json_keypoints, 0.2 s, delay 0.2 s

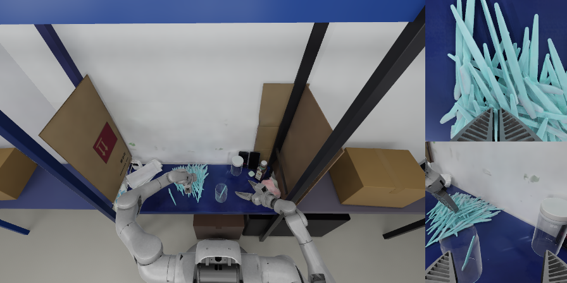R 482 -167 216, 63 57 -53, 67 -74 0, 107. L 616 174 56, 42 -10 -90, -6 99 -14, 4. Camera -74 7 1358, 63 2 -77, 2 -100 -1
{"right": {"points": [407.3, -235.1, 280.1, 439.6, -119.8, 216.3, 525.0, -213.4, 216.2]}, "left": {"points": [565.7, 186.6, 163.7, 615.7, 186.1, 54.0, 617.2, 161.9, 57.4]}}

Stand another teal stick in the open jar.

{"right": {"points": [407.4, -235.2, 280.0, 439.1, -119.3, 216.2, 525.6, -214.0, 216.0]}, "left": {"points": [565.9, 187.3, 177.1, 615.9, 184.7, 67.6, 617.1, 165.0, 70.4]}}
